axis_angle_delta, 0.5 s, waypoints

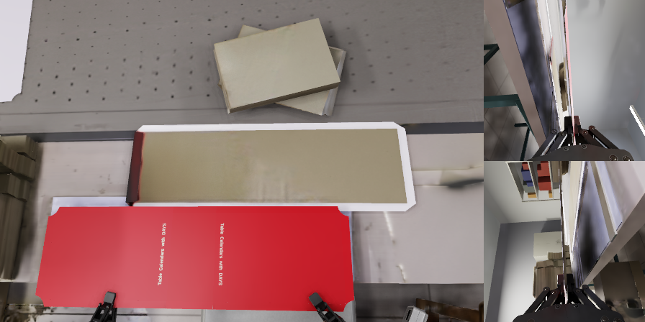R 164 -66 45, 80 60 -2, -3 0 -100, 2. L 162 303 44, 98 -21 -3, 3 0 100, 2. Camera 154 -3 864, 31 8 -95, 2 -100 -8

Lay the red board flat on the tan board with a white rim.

right position: 4.1 -2.8 2.6; rotation: 0.01 1.00 -0.01 3.8; gripper: 0.0
left position: 4.1 -2.9 2.6; rotation: 0.00 1.00 0.00 4.0; gripper: 0.0
